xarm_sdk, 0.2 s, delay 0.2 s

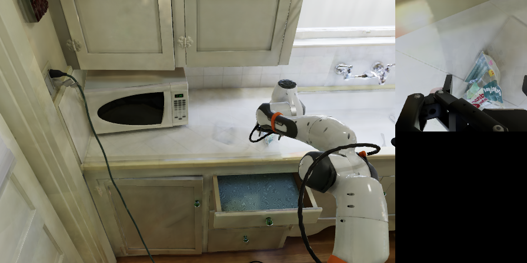R 683 -458 40, 14 -8 -99, 74 67 5, 87. Camera 25 421 1064, 59 -42 -69, -58 -81 0
arm.set_servo_cartesian([682.9, -457.8, 39.7, 177.1, 8.4, 131.6])
arm.set_gripper_position(843)

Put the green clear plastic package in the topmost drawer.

arm.set_servo_cartesian([693.8, -464.4, 26.3, 177.9, 9.7, 131.3])
arm.set_gripper_position(809)
